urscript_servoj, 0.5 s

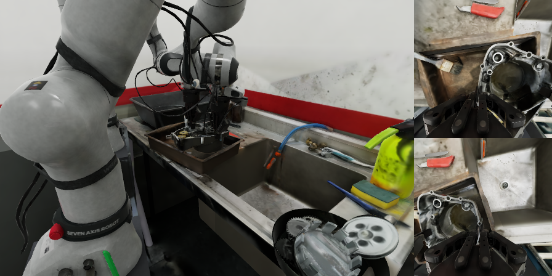R joints -10 31 51 -123 -31 140 52, 427 89 133, -3 6 -100, 14 -99 -7, 7. L joints -22 -4 17 -160 -4 156 -18, 374 252 124, -1 -5 -100, 30 -95 4, 6. Camera 65 -701 503, 34 85 -40, 93 -37 0
servoj([-0.1813, 0.5476, 0.8855, -2.1413, -0.5381, 2.4460, 0.9047]) # right
rq_move(235) # right
servoj([-0.3795, -0.0640, 0.3004, -2.7966, -0.0782, 2.7206, -0.3180]) # left
rq_move(239) # left

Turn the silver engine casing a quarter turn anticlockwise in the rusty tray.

servoj([-0.1550, 0.6582, 0.8857, -1.9867, -0.6073, 2.3498, 0.6408]) # right
rq_move(255) # right
servoj([-0.3494, -0.1281, 0.2591, -2.8613, -0.0727, 2.7637, -0.5945]) # left
rq_move(255) # left
